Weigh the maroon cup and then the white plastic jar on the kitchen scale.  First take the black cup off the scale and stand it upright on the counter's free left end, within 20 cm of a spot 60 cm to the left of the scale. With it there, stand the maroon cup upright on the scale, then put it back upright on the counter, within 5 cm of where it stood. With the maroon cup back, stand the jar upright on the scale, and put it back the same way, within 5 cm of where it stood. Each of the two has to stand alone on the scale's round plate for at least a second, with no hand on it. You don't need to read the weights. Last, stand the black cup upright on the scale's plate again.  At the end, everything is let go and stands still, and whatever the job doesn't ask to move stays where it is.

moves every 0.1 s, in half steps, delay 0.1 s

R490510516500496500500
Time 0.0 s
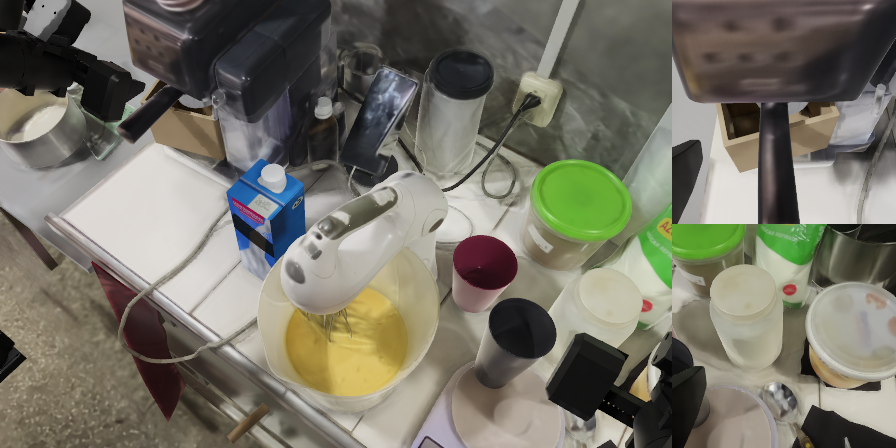C555 R575627294542565563584499445085 L428627397543564564582502443086

R464538553498482502500
R429566589498468502500
R403584601498462502500
R397580588498464502500
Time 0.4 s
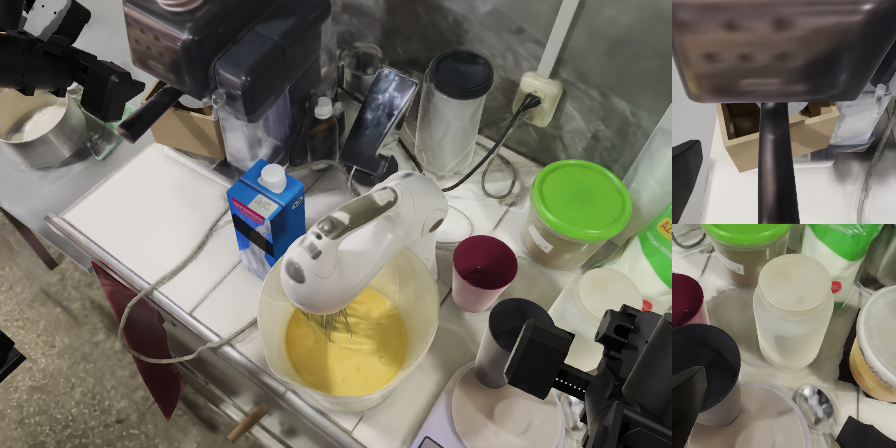C555 R565637305532566568591499459085 L428627397543564564582502443086

R424554555498476502500
R467524522500490500500
R495506505
hold
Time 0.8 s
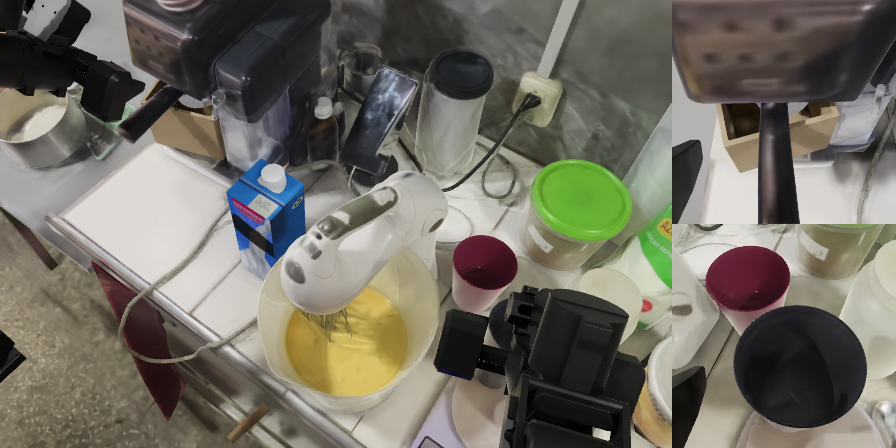C555 R552646315520567571596500472085 L428627397543564564582502443086

hold
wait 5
R501510504
R504520510
R504528512
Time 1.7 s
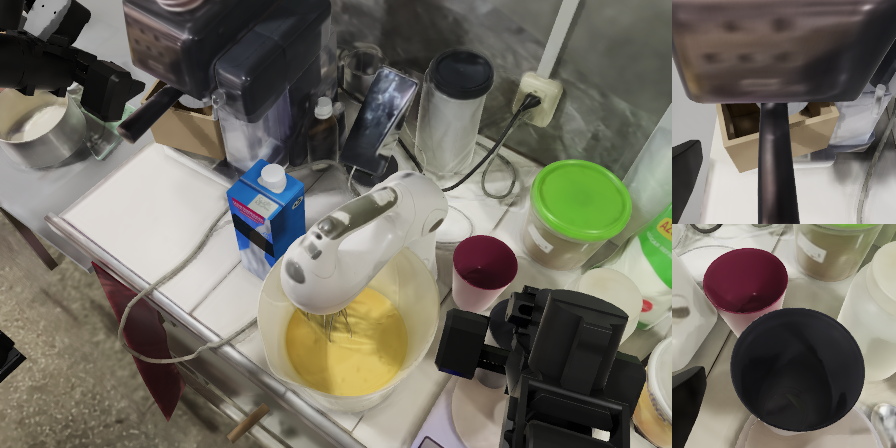C555 R553647315521567572596500472085 L428627397543564564582502443086

R504530512
R501520508
R501520508
R502522512
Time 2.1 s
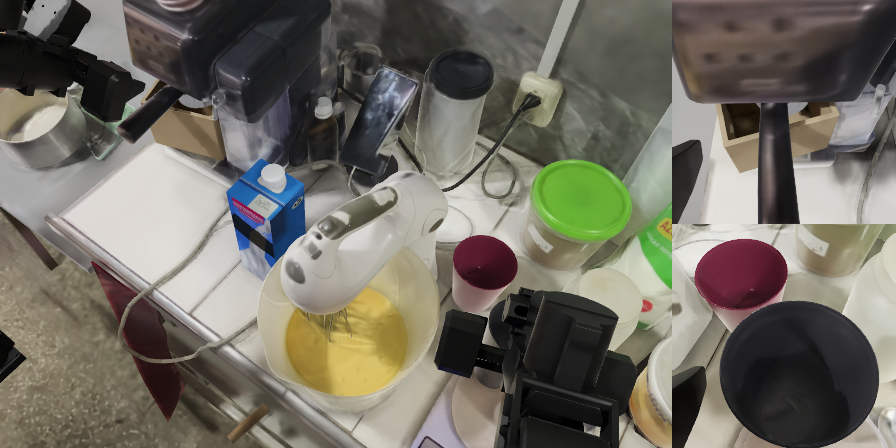C555 R554652317521567572596500472085 L428627397543564564582502443086

R504530513
R504528513
R502524514
R502522512
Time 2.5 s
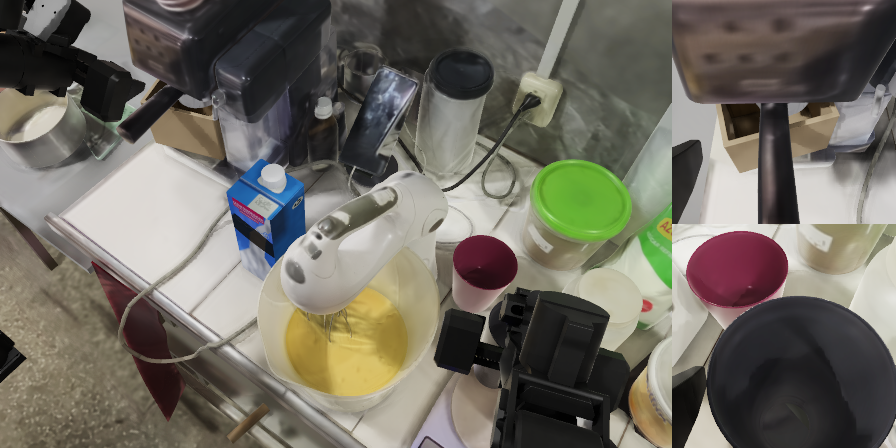C555 R554656320521567572596500472085 L428627397543564564582502443086

R501512506498500502472
R500504500500500500472
R500504498500500500482
R500504500500500500484
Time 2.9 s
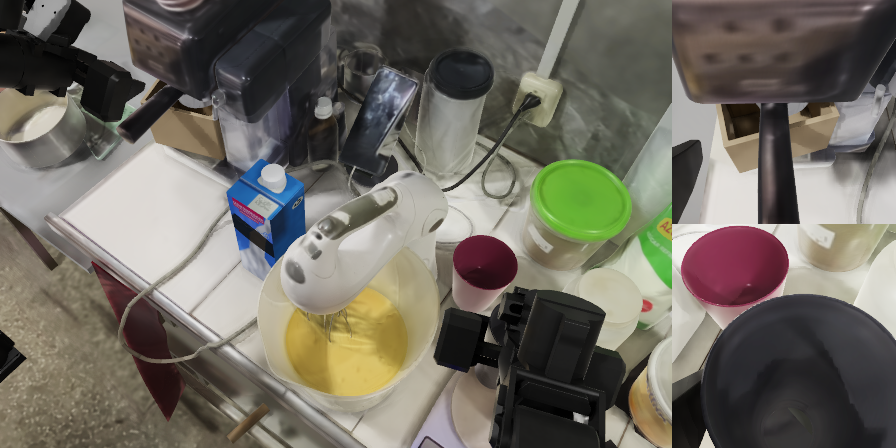C555 R555658321521567571596500472074 L428627397543564564582502443086

R500502500498500500484
R500502500498500500484
R500490498
R497478494
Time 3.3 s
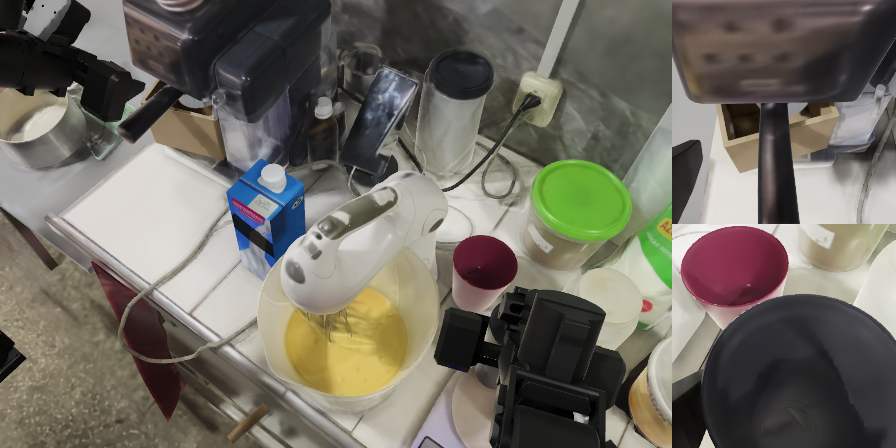C555 R555658321521567571596500472074 L428627397543564564582502443086

R497468494
R497468494
R497468496
R497468494
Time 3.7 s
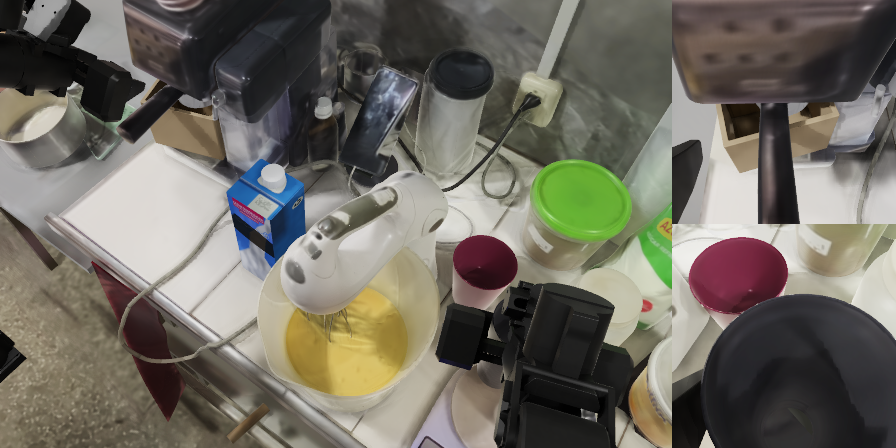C555 R554653320521567571596500472074 L428627397543564564582502443086

R499470496
R500482498
R500494500
hold
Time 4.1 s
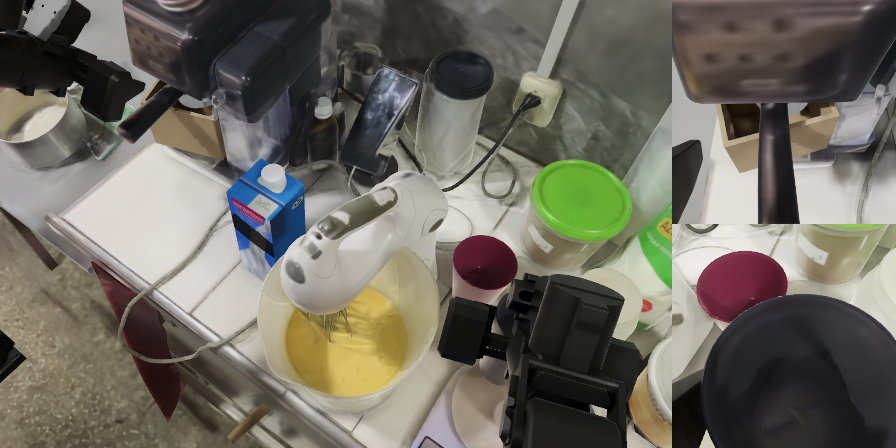C555 R554649319521567571596500472074 L428627397543564564582502443086

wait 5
R491492497
R470472489500498500490
R445446476498496498490
R430428459496494499490
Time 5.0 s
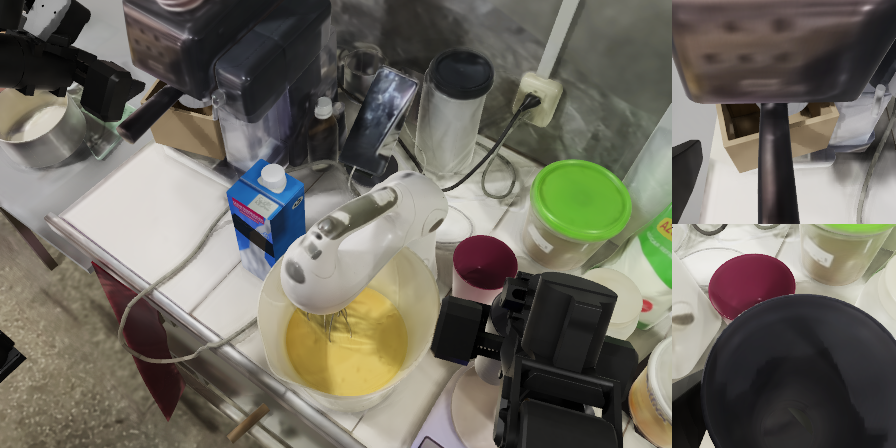C555 R550645318520568571596499473074 L428627397543564564582502443086

R424418444494494499490
R426418431495494497490
R439426425497494496490
R456444432497496496490
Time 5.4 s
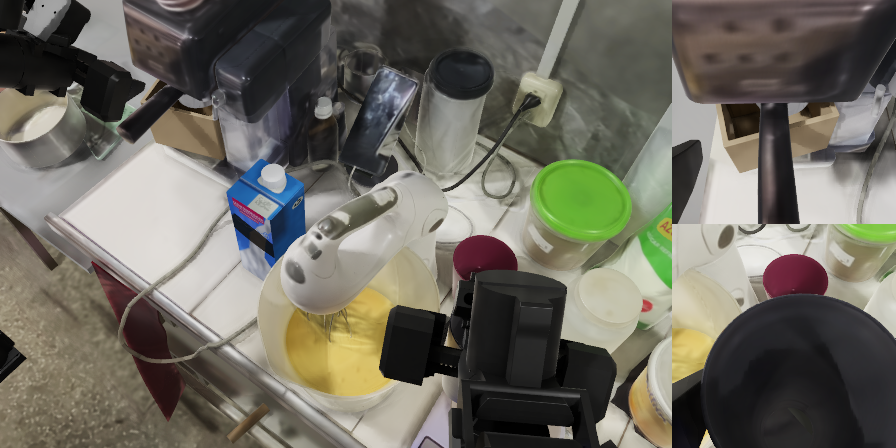C555 R536629307518569570597497478074 L428627397543564564582502443086

R476464455
R489486482
R499498496
hold
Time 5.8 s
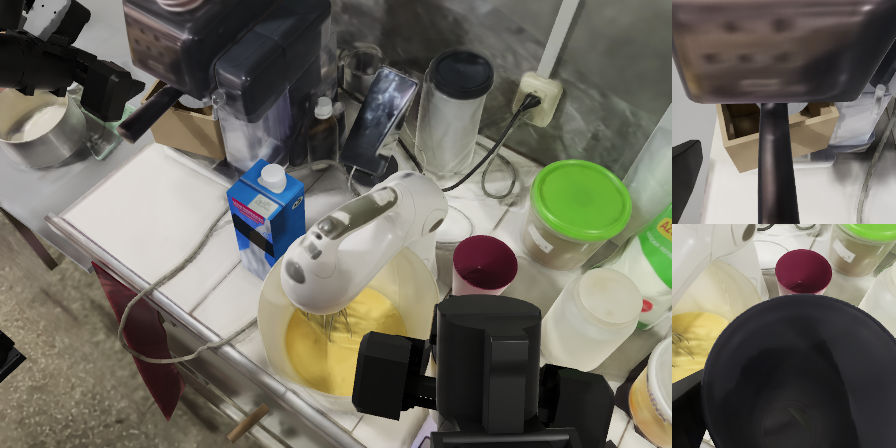C555 R531622299518570569598495479074 L428627397543564564582502443086

hold
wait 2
R489494506500496500490
R461482523500488500490
R422464541500478500490
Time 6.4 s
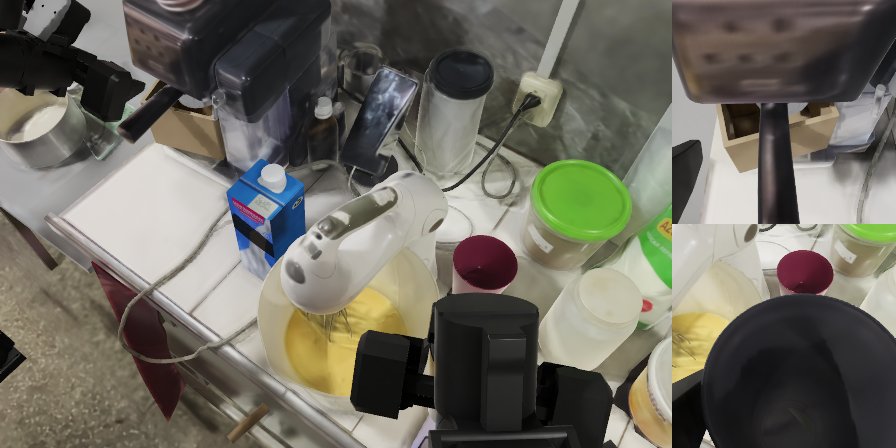C555 R529621300517570570598495481074 L428627397543564564582502443086

R385456551500470502490
R354452548500464502490
R334454539502462500490
R328462524502462500490
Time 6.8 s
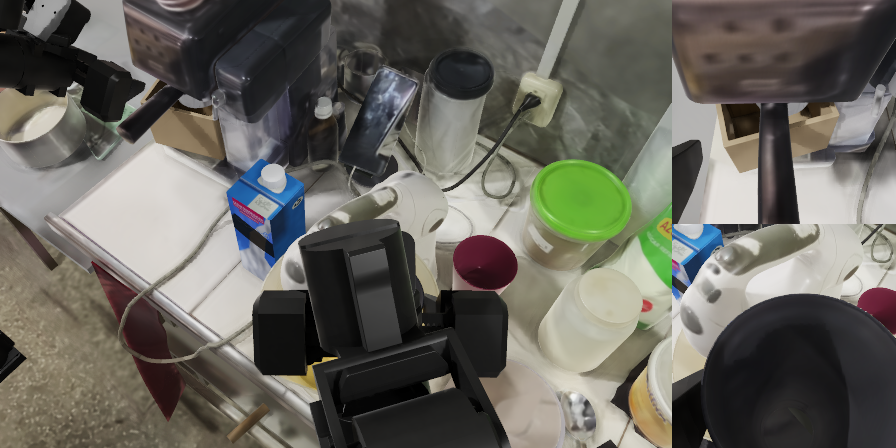C555 R504613310501570572600496502074 L428627397543564564582502443086

R339472508500466502490
R372480497500474502490
R420488495500484500490
R467496497500494500490
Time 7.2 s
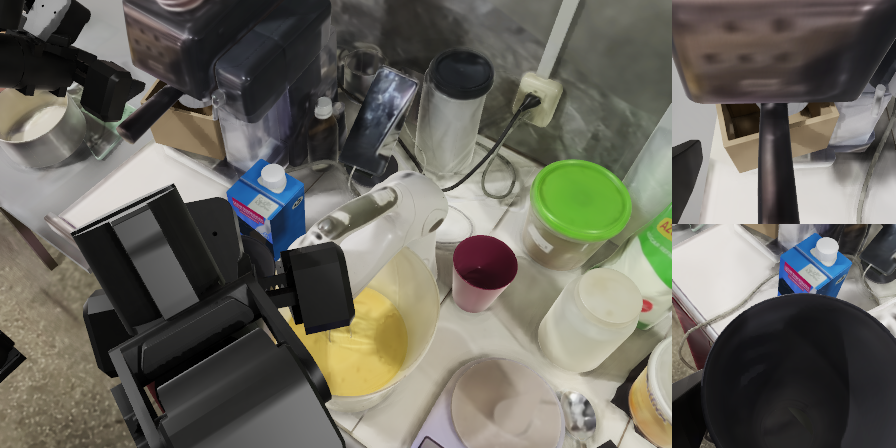C555 R475608311485569571597496524074 L428627397543564564582502443086

R494500501
hold
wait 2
R495504509
R479518534500502500490
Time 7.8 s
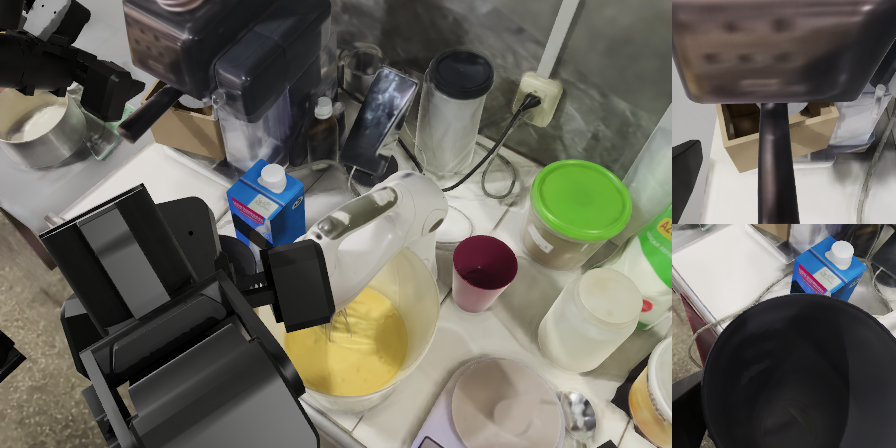C555 R473608311485569570597496525074 L428627397543564564582502443086

R458540568502504502490
R441564597502508502490
R430588617500510502490
R427608623501510504490
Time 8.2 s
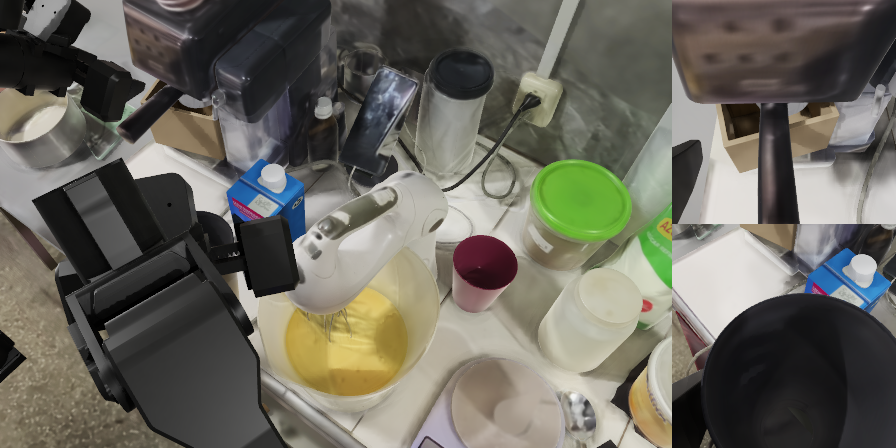C555 R464618326487569572598496522074 L428627397543564564582502443086

R431622621501510504490
R437632612501510504490
R449630598503510504490
R460620577503508504490
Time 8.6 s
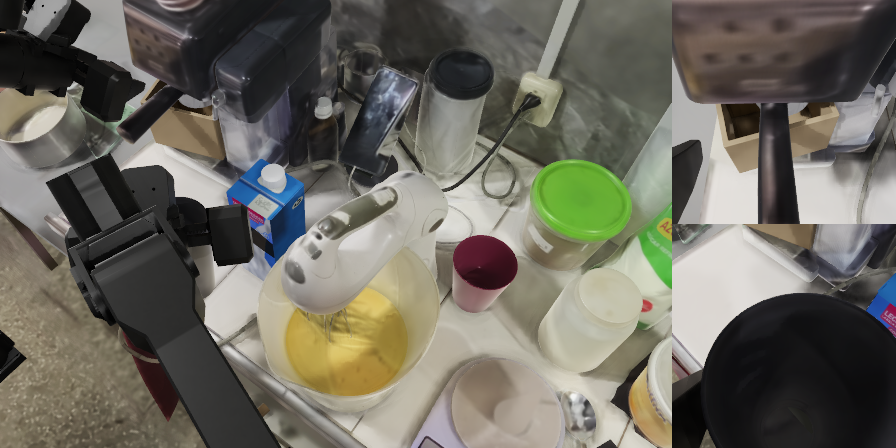C555 R451644348490568572599498515074 L428627397543564564582502443086

R471596555
R483558533
R494522515
hold
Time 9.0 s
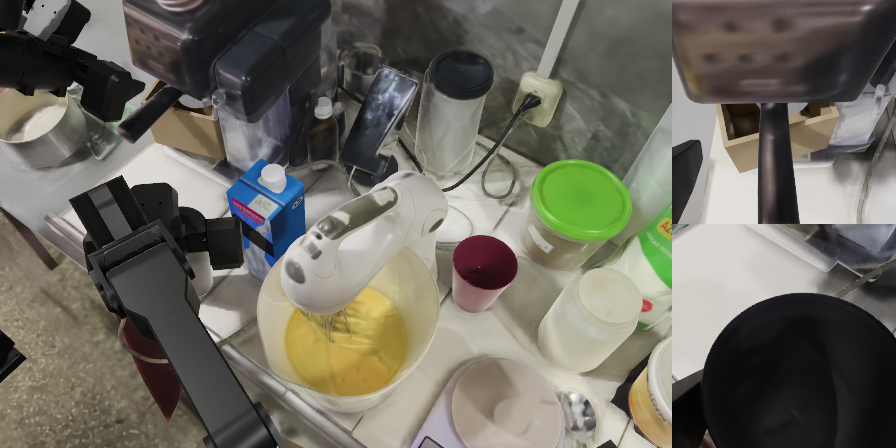C555 R446662358492568573599499512074 L428627397543564564582502443086

hold
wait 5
R500512502
R497522505
R497524505
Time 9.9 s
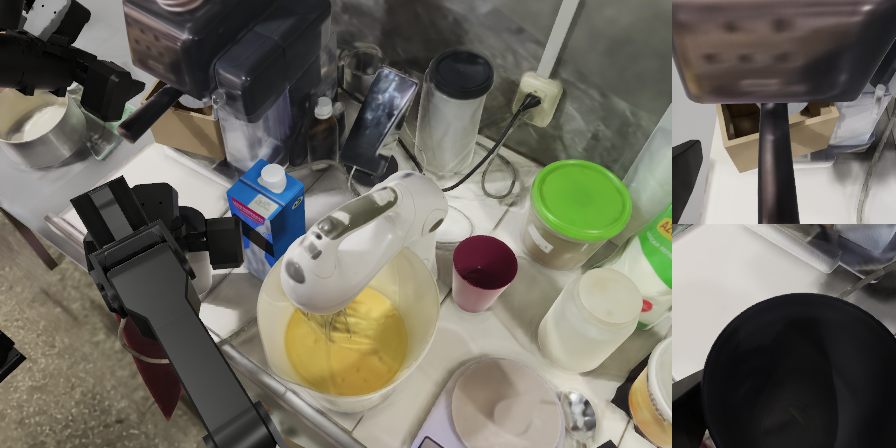C555 R446662358492567573599500512074 L428627397543564564582502443086

R498518502
R500512500
R500510498500502500514
R500506498500502500512
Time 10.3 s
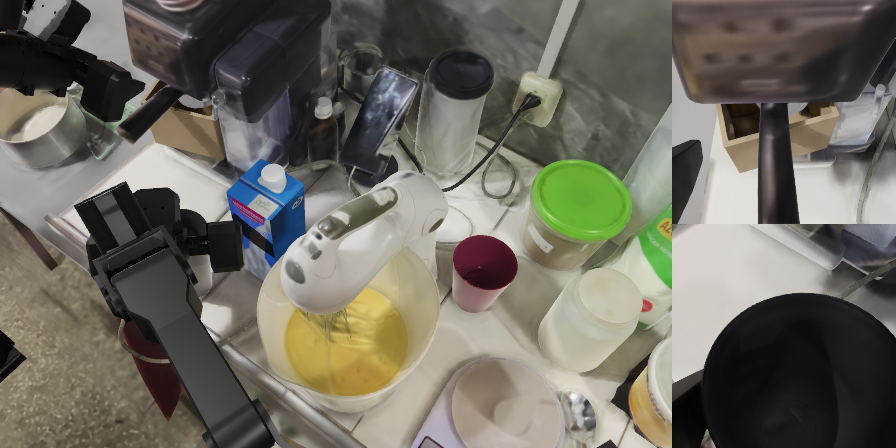C555 R446665359491567574599500512074 L428627397543564564582502443086

R502508500498502498511
hold
hold
hold
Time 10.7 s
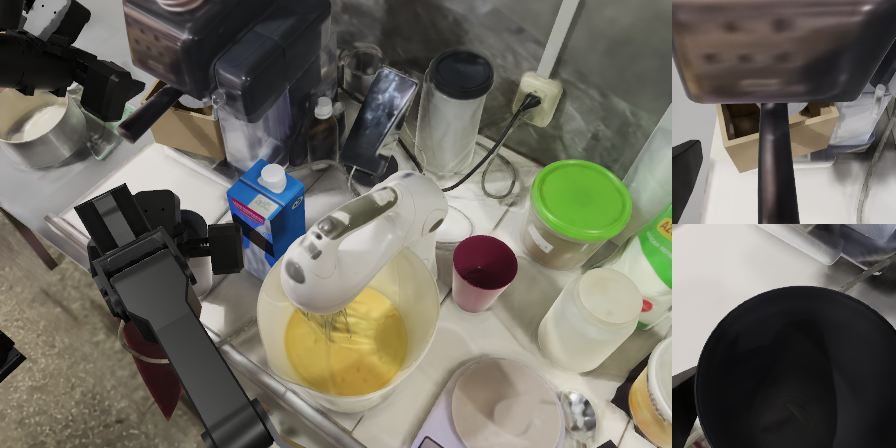C555 R446666359492568573599500511086 L428627397543564564582502443086

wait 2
R503488495
R502478488
R504472485
R501474484
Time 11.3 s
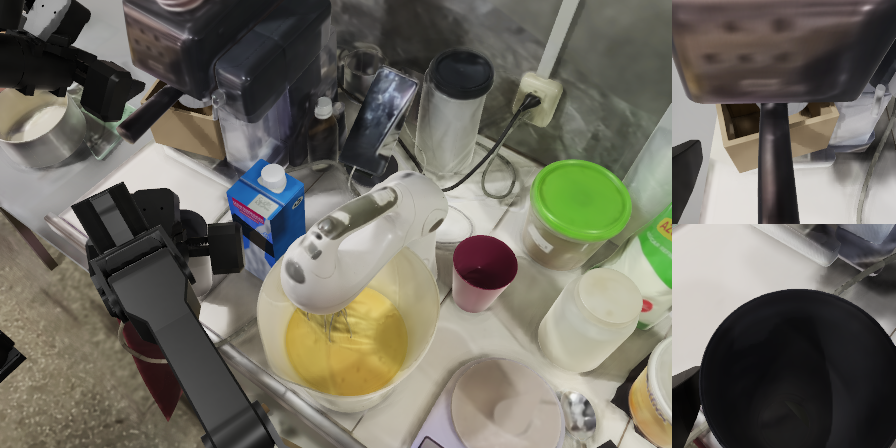C555 R446663358493568573599499511086 L428627397543564564582502443086

R502478486
R502476486
R504474485
R504474485
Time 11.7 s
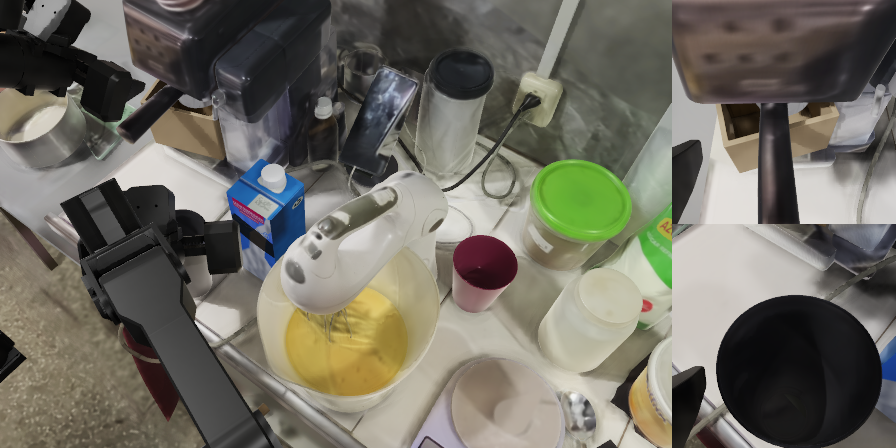C555 R446658355493568573599499511086 L428627397543564564582502443086

R502474486
R502476486
R498484490
R501494496
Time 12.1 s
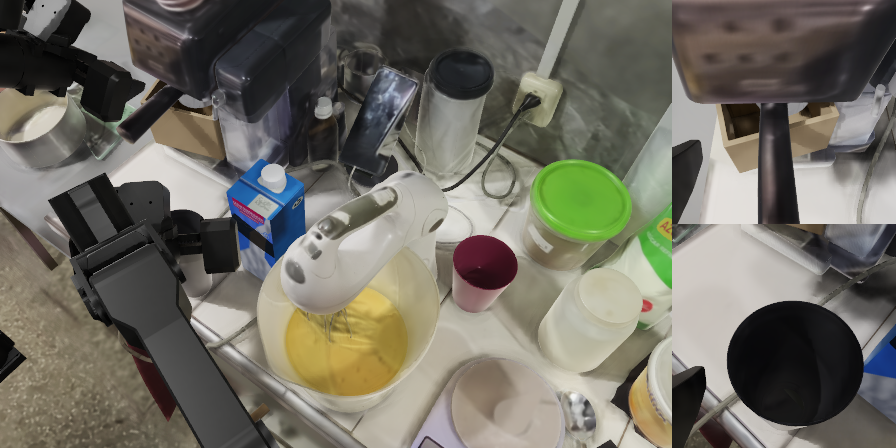C555 R447653352493568573599499511086 L428627397543564564582502443086

hold
hold
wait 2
R516472497503506506500
R561400486506522521500
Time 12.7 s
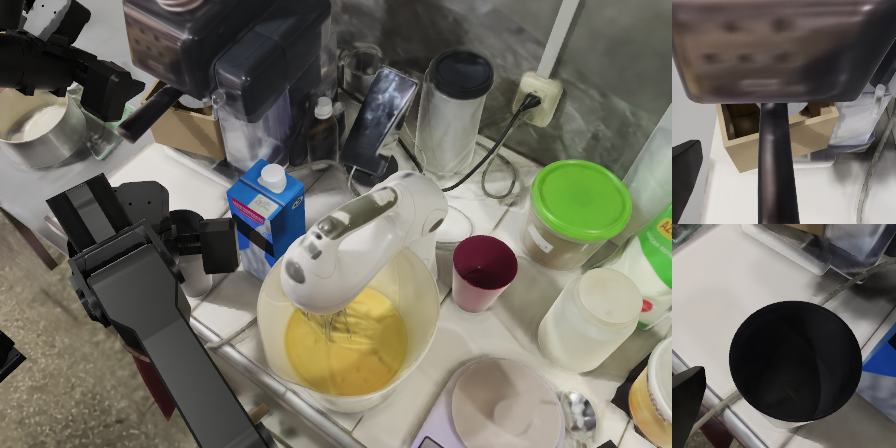C555 R447652352493568573599500510086 L428627397543564564582502443086

R612326465510540539500
R646290442514550548500
R638312427516546546500
R597380439511532531500
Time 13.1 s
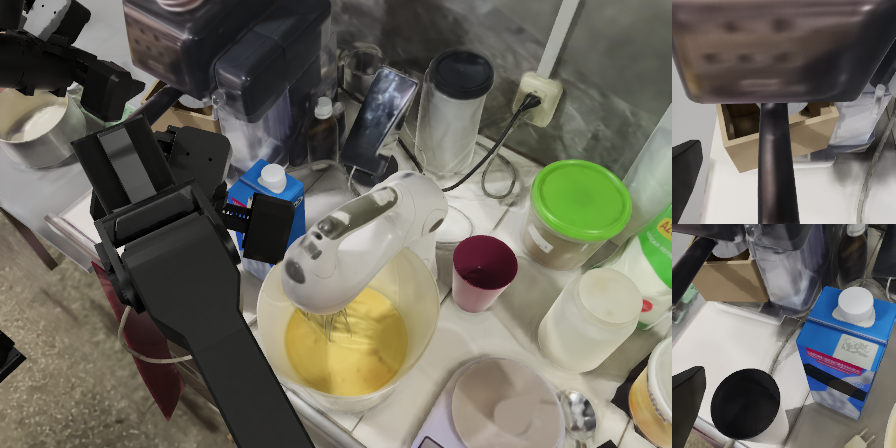C555 R469618344497560580595526484086 L428627397543564564582502443086

R542452471504514513500
R505494495
R498504502
hold
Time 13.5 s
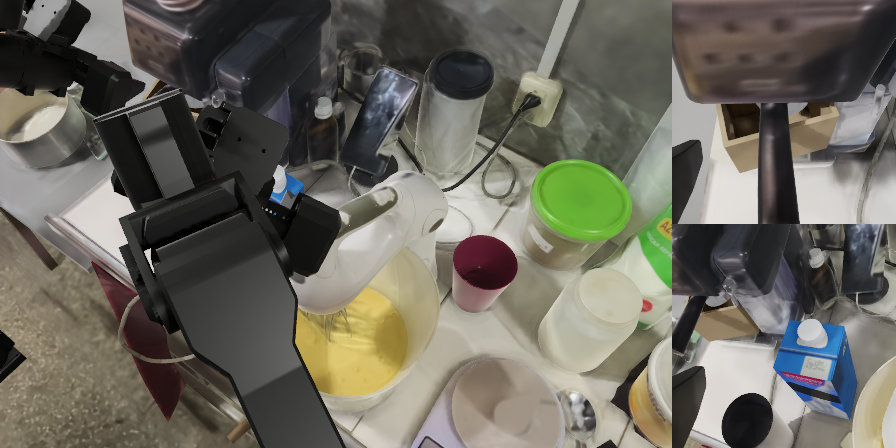C555 R477607339500557582590535475086 L428627397543564564582502443086

hold
hold
R517506503496506503500
R565514512492522511500
R625526518486540525500
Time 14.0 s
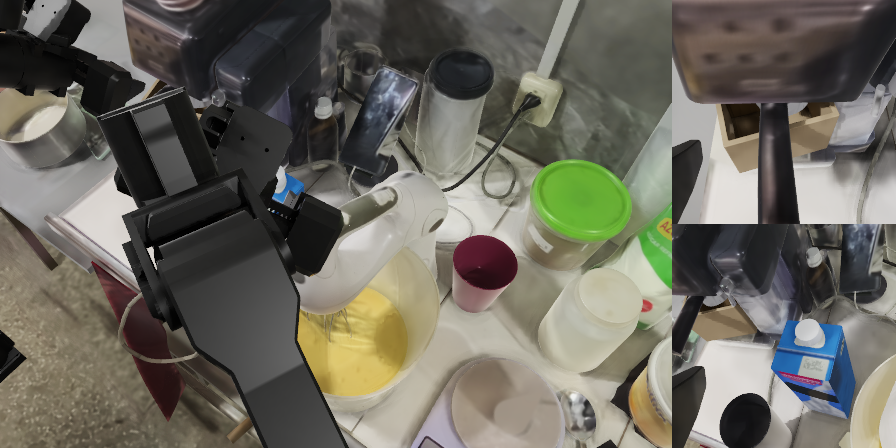C555 R480608339502558581589536472086 L428627397543564564582502443086

R675532514483558535500
R700536498482570541500
R701534479485574543500
R679534465489568542500
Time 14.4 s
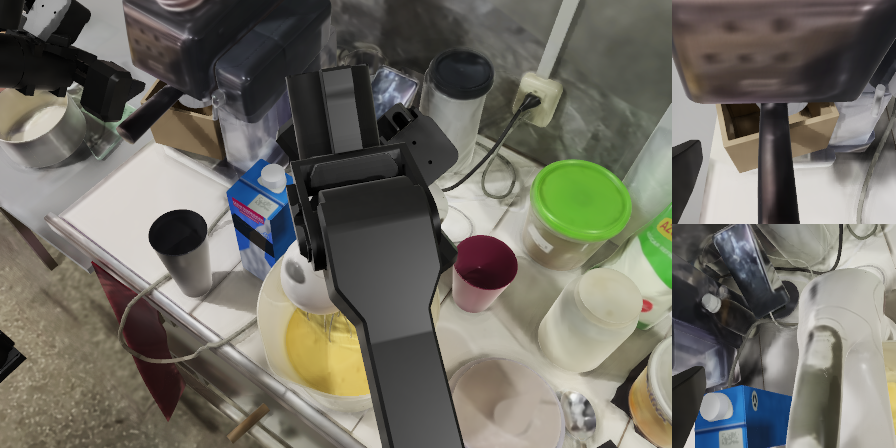C555 R516614341519569570558549435086 L428627397543564564582502443086

R640526461493556534500
R585516472495536521500
R532506487497516509500
R506498497
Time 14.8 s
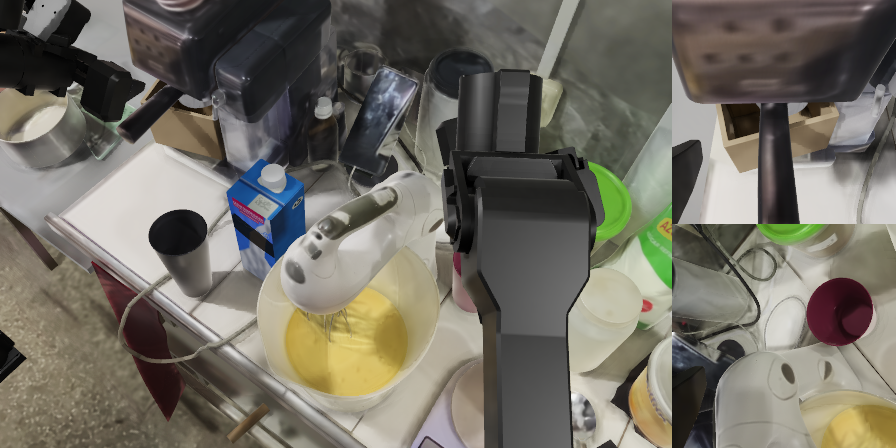C555 R540619334527577558522554419086 L428627397543564564582502443086

hold
hold
hold
hold
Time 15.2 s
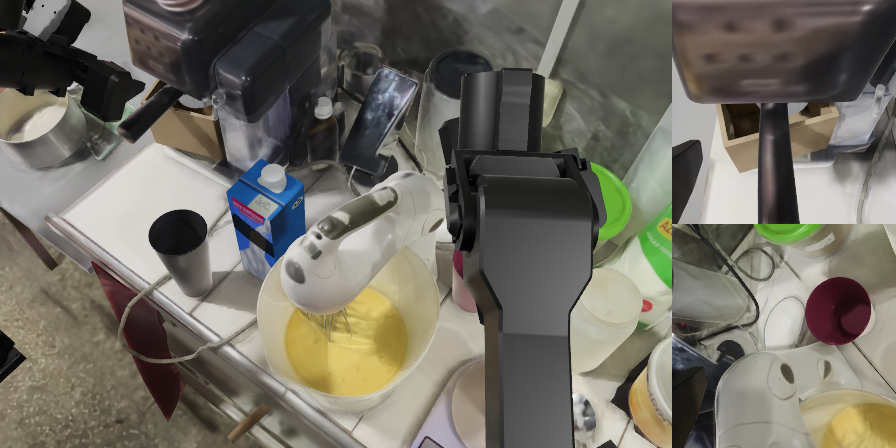C555 R540618334526577558522554418086 L428627397543564564582502443086

R506526509495504507500
R517592530482512523500
R533668543466526540500
R541710538457534550500
R537698518459536547500
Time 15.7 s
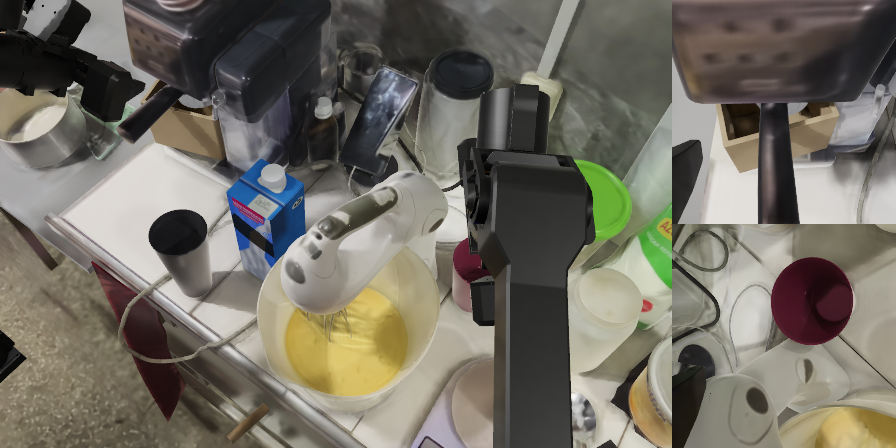C555 R545641340517589542502542409086 L428627397543564564582502443086

R523634504473526533500
R510556500490512514500
R500508500
hold
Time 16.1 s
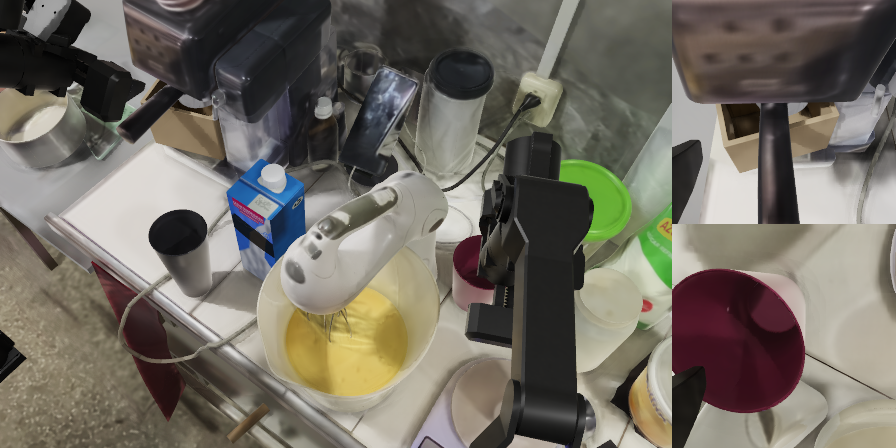C555 R550664340505597525481526405086 L428627397543564564582502443086

hold
hold
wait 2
R502510502494500501460
R503524504490502502460
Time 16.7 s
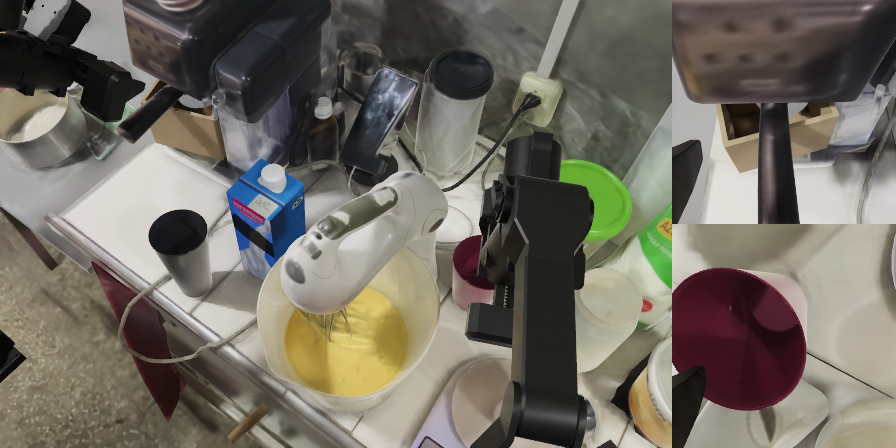C555 R550664341505597525481526405079 L428627397543564564582502443086

R501528506488500502460
R501526504490500502481
R503522506496500501493
R501526506500500500492
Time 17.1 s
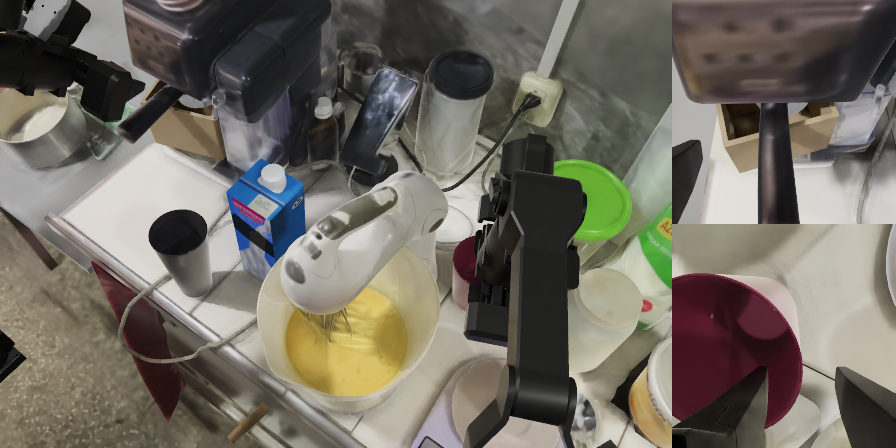C555 R550669341504598519480519404028 L428627397543564564582502443086

R501530506
R501528506500500500505
R501518504
R500510502500500500477
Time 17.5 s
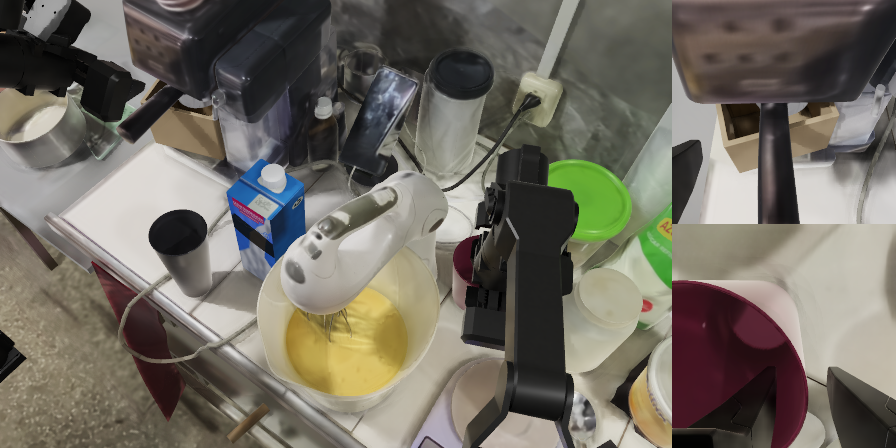C555 R550674342504598519480519404022 L428627397543564564582502443086

R500504500500500500477
R500498502500500500491
hold
hold
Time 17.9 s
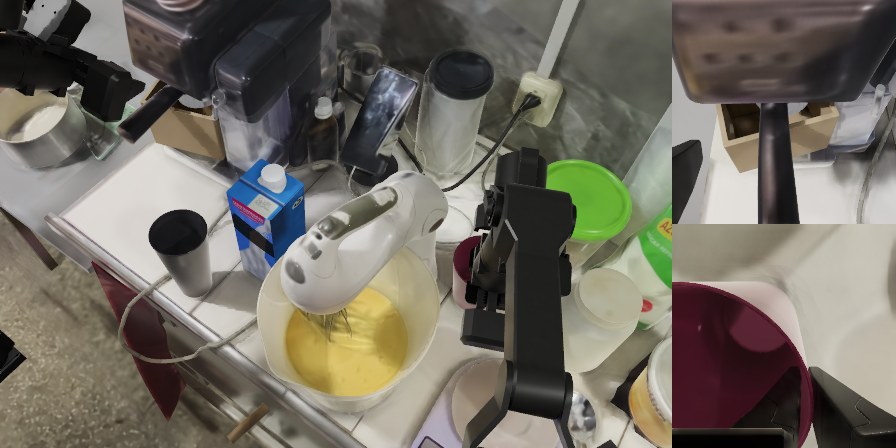C555 R550675342504598518480519404002 L428627397543564564582502443086

hold
R497490496502500500497
R499478494
R499470492504500499497
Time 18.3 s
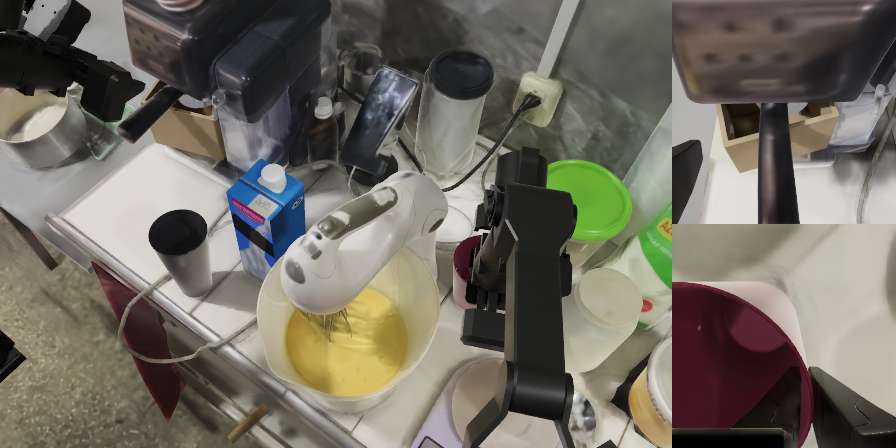C555 R550674342504598519480519404002 L428627397543564564582502443086

R499470492
R499470492504500499497
R499470492506500499497
R499470492
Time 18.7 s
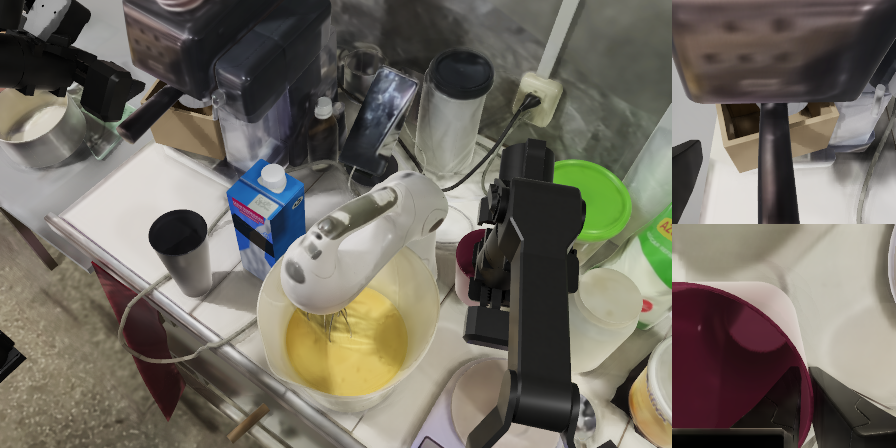C555 R550668340504598521480522404002 L428627397543564564582502443086

R499476494
R499484496
R500494498
hold
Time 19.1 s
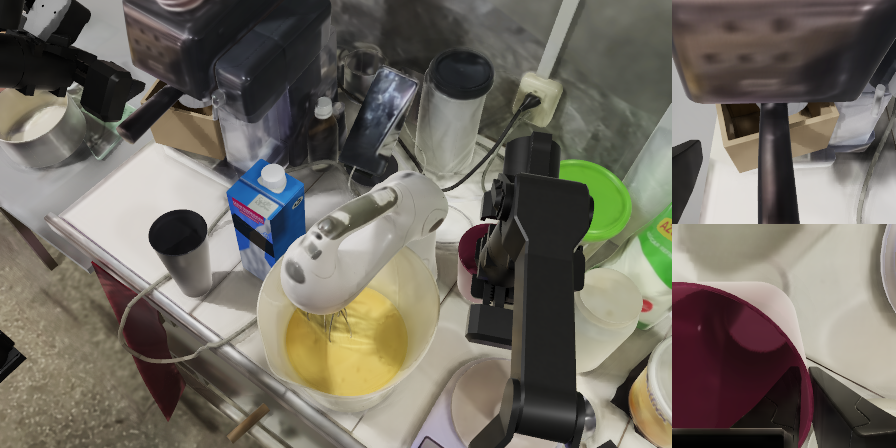C555 R549664339505597523481523405002 L428627397543564564582502443086

hold
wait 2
R501496496
R505494483500502500497
R510492462500504500497
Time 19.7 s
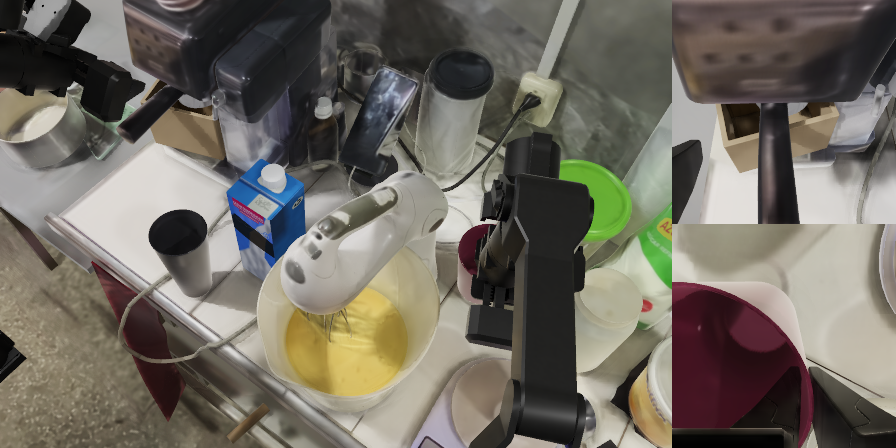C555 R549664338505597523480523405002 L428627397543564564582502443086

R513490441498508502497
R514492423496508501497
R512494411494508501497
R508500403494510501497
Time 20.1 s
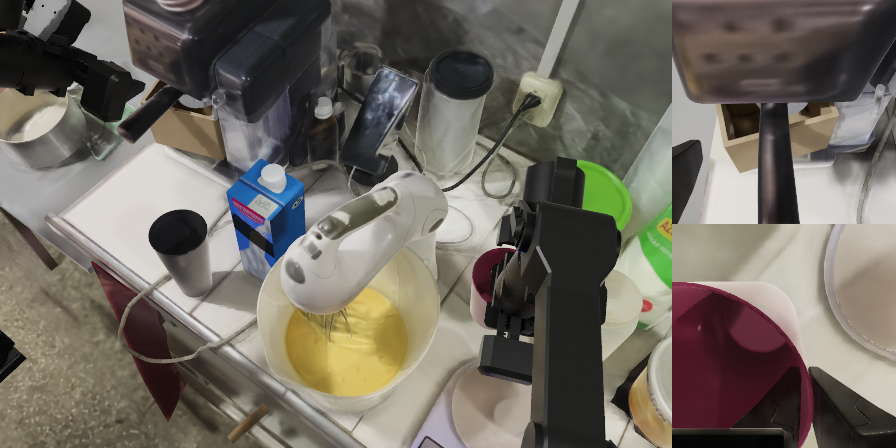C555 R552662326505598521476521405002 L428627397543564564582502443086

R504506400494510503497
R500510401494508503497
R497514407496508503497
R495516420496508501497
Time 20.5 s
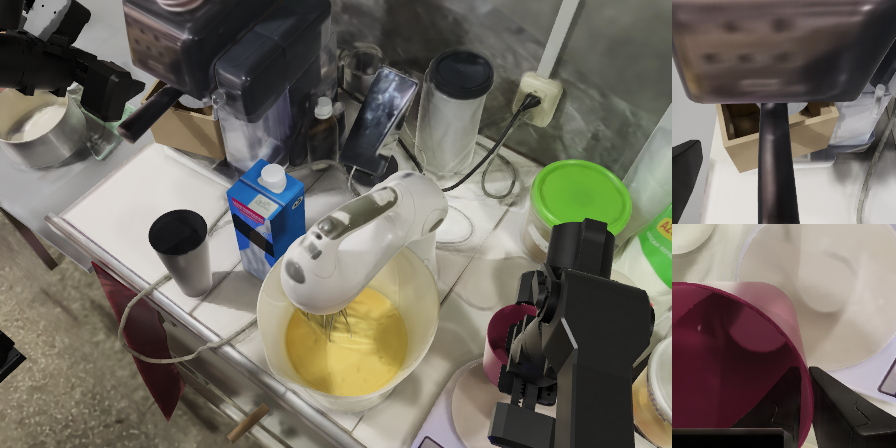C555 R553662306505598517470518406002 L428627397543564564582502443086

R496516438496506501497
R496510462
R498504486
hold
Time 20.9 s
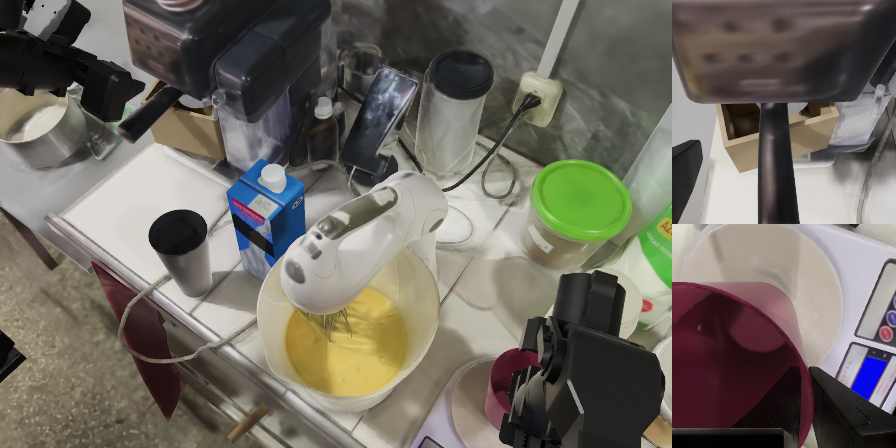C555 R552664295505599515467516407002 L428627397543564564582502443086

hold
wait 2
R503512504
R503522508
R503522508
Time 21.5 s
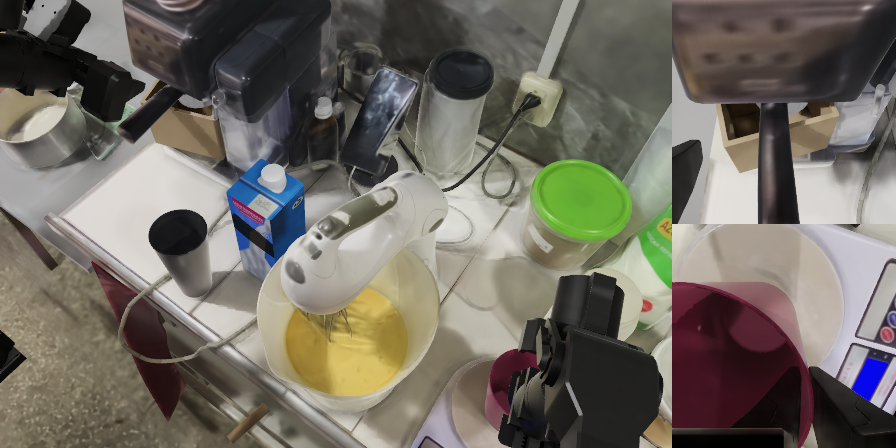C555 R552666296505599515467516407002 L428627397543564564582502443086

R501516504
R500512502
R500506500500500500529
R500502500500500500529
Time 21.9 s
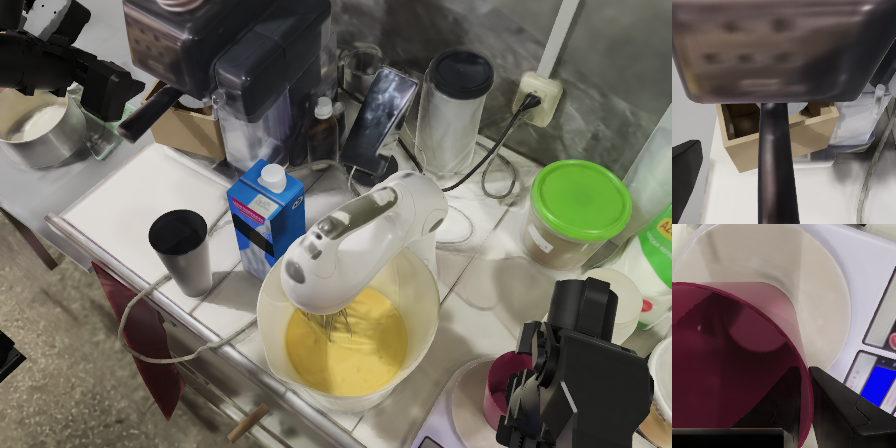C555 R552669296505599515467516407005 L428627397543564564582502443086

R500500500500500500524
hold
hold
hold
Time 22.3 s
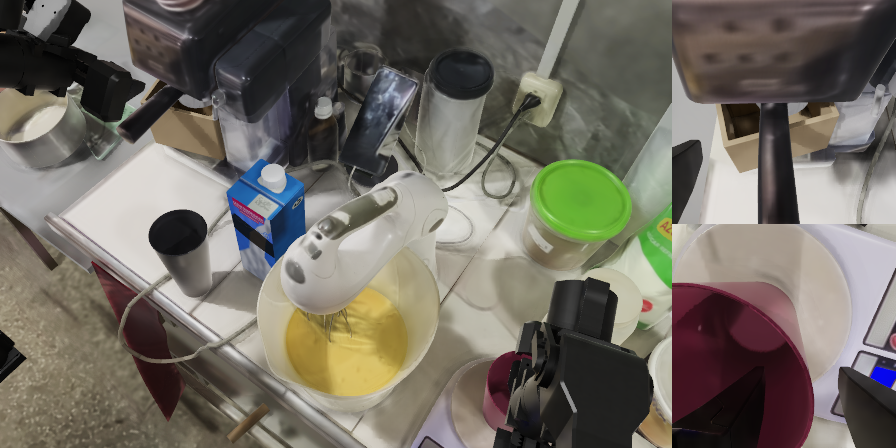C555 R552669296505599515467516407032 L428627397543564564582502443086

hold
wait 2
R500488498
R497476496
R499470496
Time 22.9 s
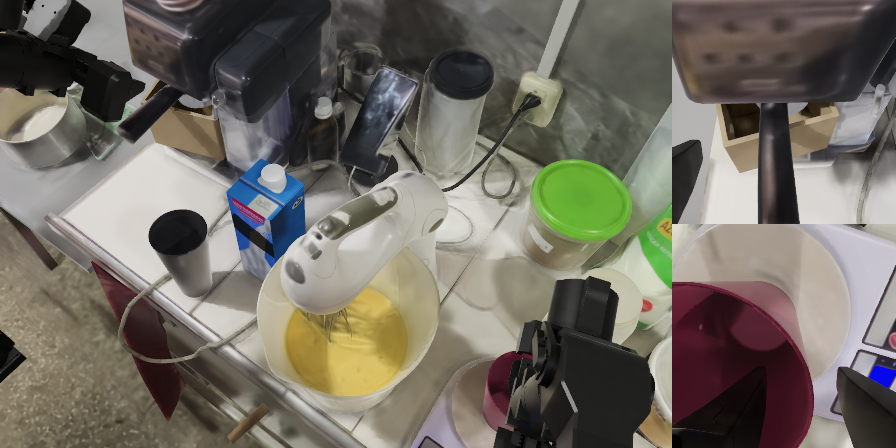C555 R552667296505599515467516407031 L428627397543564564582502443086

R499472496
R500470498
R497470496
R497468496
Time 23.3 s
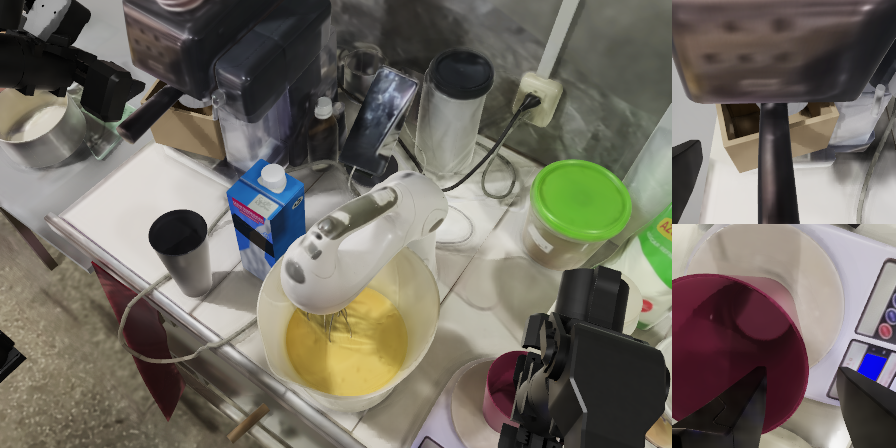C555 R552662296505599515467516407031 L428627397543564564582502443086

R497470496
R500482498
R500494500
hold
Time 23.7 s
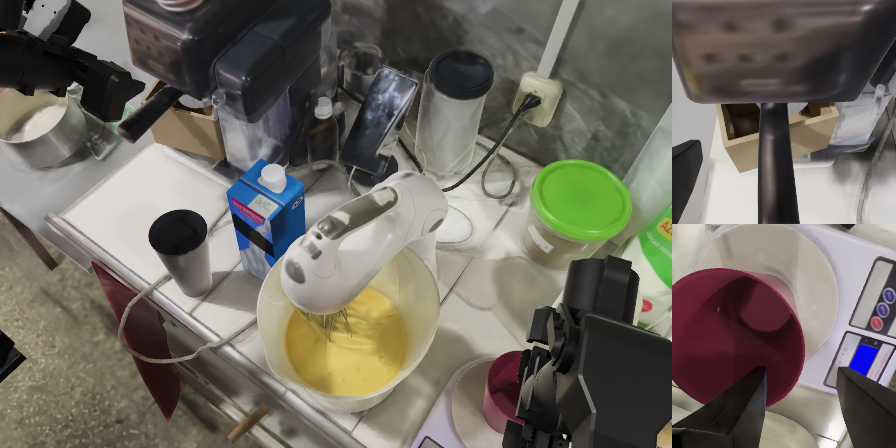C555 R552657295505599515467516407031 L428627397543564564582502443086

hold
hold
hold
hold
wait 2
